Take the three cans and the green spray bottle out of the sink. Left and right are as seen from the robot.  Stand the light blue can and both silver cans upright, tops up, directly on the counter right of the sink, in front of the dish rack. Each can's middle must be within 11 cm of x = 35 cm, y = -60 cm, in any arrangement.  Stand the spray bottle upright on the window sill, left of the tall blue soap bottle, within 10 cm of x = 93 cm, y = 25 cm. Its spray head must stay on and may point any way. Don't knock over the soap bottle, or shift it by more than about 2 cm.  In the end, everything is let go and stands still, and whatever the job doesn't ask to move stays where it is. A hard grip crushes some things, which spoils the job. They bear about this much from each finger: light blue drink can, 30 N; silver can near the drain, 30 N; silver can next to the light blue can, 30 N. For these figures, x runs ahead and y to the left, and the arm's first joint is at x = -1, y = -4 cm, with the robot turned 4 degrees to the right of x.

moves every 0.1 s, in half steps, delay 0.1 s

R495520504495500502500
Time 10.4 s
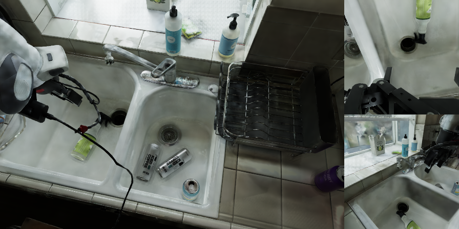C562 R421656346506598519409498540088e420578214

R490540510489498503500
R484566516483498506500
R479582521477498508500
R476588528475496509500
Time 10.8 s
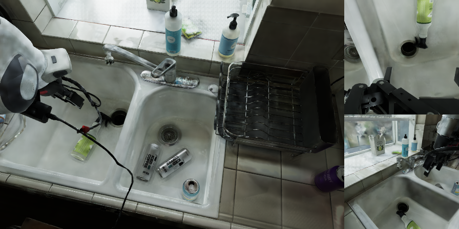C562 R420662346505599514408499540088e421578218

R474588531472496510500
R473584533469496510500
R473584533466496511500
R473582533468496512500
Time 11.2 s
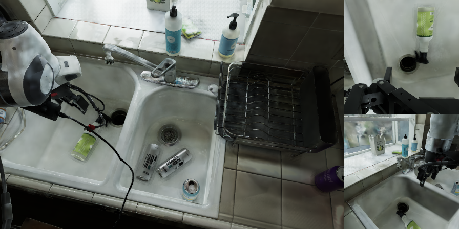C562 R418676348501600501408501539088e424578231

R475582534468496512500
R475582532473496512500
R476582530475496512500
R475582529478496511500
